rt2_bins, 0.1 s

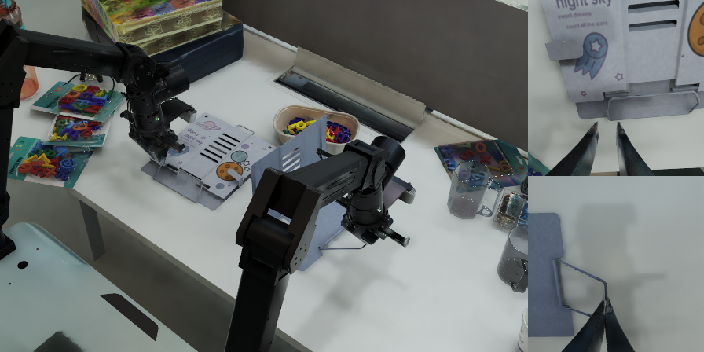R 418 -278 70, 25 -3 -97, -11 -99 0, 2. L 351 193 51, 9 -2 -100, -7 -100 1, 20. Camera -370 -648 1054, 57 44 -70, 62 -79 1

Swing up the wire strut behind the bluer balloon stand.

0 128 128 126 128 129 128 250 128 128 128 128 128 128 197
